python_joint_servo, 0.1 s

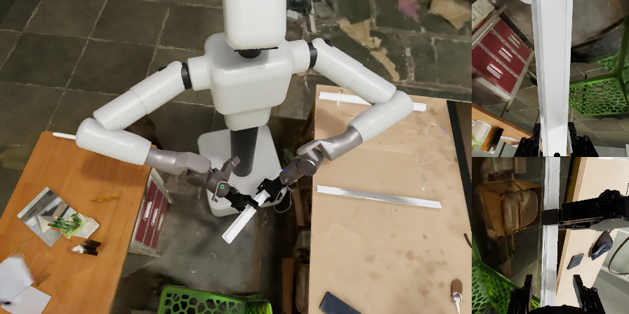R joints -84 119 52 -124 -30 8 15, 389 -69 118, 48 60 -64, 16 66 73, 54. L joints -79 43 101 -111 80 -41 -12, 341 -11 83, 12 -55 -83, 81 54 -24, 35. Camera 616 -180 1151, -39 9 -92, 22 98 0
right.servo_j([-1.474, 2.073, 0.909, -2.158, -0.516, 0.135, 0.262])
right.gripper.move(0.054)
left.servo_j([-1.375, 0.746, 1.757, -1.939, 1.392, -0.709, -0.217])
left.gripper.move(0.035)

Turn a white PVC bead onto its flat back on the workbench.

right.servo_j([-1.481, 2.069, 0.898, -2.152, -0.493, 0.170, 0.240])
left.gripper.move(0.000)
